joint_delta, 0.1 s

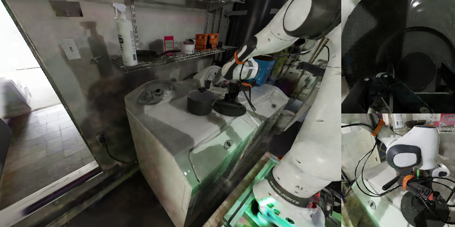R joints -7 14 -30 -125 5 140 -40, 449 -339 33, 0 -4 -100, -2 100 -4, 71. Camera 78 476 493, 65 -49 -58, -59 -81 1

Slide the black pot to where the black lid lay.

R502489498504496485504501
